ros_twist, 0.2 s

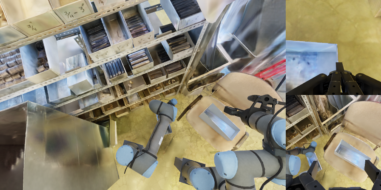R 377 -289 1094, 49 1 -87, 1 -100 0, 88. L 525 103 97, -28 44 -85, 88 48 -4, 0. Camera 112 54 1760, 33 19 -93, 27 -96 -10

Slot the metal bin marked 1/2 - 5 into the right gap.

right_twist: {linear: {x: 0.000, y: 0.000, z: 0.000}, angular: {x: 0.00, y: 0.00, z: 0.00}}
right_gripper: {position: 0.088}
left_twist: {linear: {x: -0.001, y: 0.000, z: -0.002}, angular: {x: 0.00, y: 0.00, z: 0.00}}
left_gripper: {position: 0.036}
